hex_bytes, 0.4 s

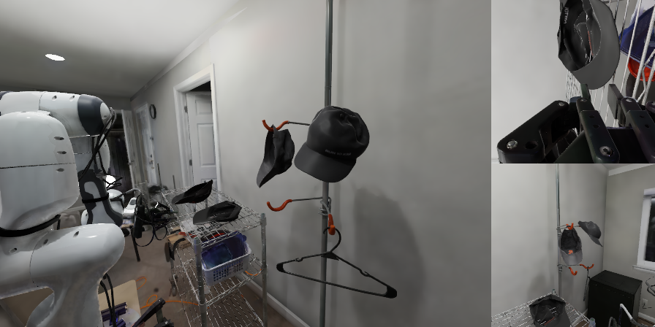R -376 380 831, 81 23 54, -15 97 -18, 25. Camera 444, -1 15 99, 100 4 0

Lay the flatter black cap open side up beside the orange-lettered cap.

7FF7F67F48057FE7FAB76
